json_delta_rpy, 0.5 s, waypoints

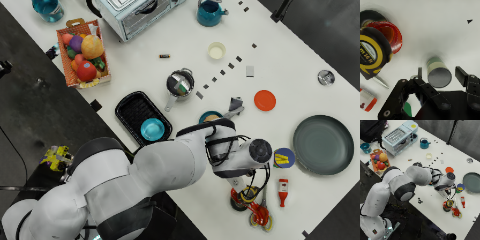R 502 -388 46, -1 1 -100, 38 92 1, 68. Camera 306 -243 1179, 20 11 -97, 49 -87 0

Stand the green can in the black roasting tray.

{"arm": {"position": {"x": 0.3, "y": -1.9, "z": -1.7}, "rotation": {"roll": -0.7, "pitch": -0.5, "yaw": 0.2}}}
